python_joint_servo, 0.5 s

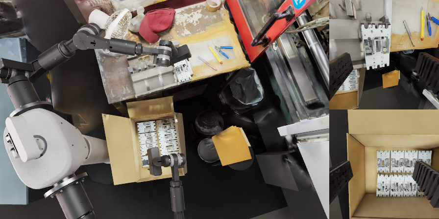R joints -24 52 13 -105 91 93 -92, 317 -265 9, -31 14 -94, 37 93 2, 79. L joints -23 100 37 -38 -125 70 -117, 740 107 207, 32 -3 -95, 92 -23 31, 79. Camera 413 -279 1342, 10 17 -98, 86 -51 0
right.servo_j([-0.423, 0.916, 0.225, -1.834, 1.587, 1.618, -1.614])
right.gripper.move(0.079)
left.servo_j([-0.394, 1.742, 0.654, -0.671, -2.186, 1.220, -2.048])
left.gripper.move(0.079)

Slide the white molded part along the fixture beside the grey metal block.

finish()
